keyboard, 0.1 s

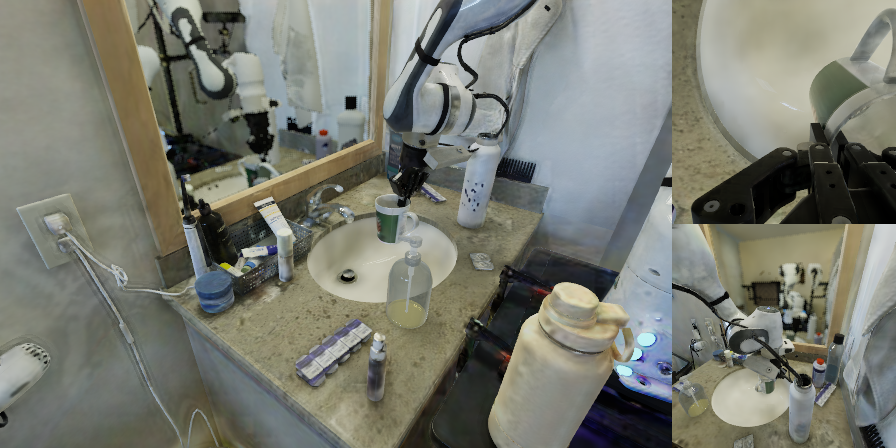R 176 419 833, -12 99 5, -78 -7 -62, 8. Camera 497, 0 50 86, 100 1 0

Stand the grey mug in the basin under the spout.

> a4 f11 s5 x7
